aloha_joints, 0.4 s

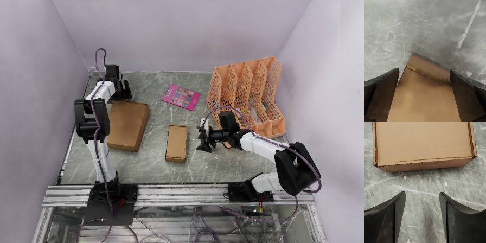R joints 27 78 34 -3 -43 -36, 226 -77 74, 13 83 -54, 99 -16 -1, 56. L joints 3 120 92 -32 -8 -12, 488 343 63, 50 15 -85, 29 -96 0, 84. Camera -186 43 943, 52 -4 -85, -1 -100 4
[0.052, 2.092, 1.612, -0.560, -0.140, -0.201, 0.92, 0.471, 1.369, 0.590, -0.051, -0.749, -0.625, 0.61]

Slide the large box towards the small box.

[0.052, 2.110, 1.610, -0.578, -0.137, -0.203, 0.92, 0.471, 1.369, 0.590, -0.051, -0.749, -0.625, 0.62]
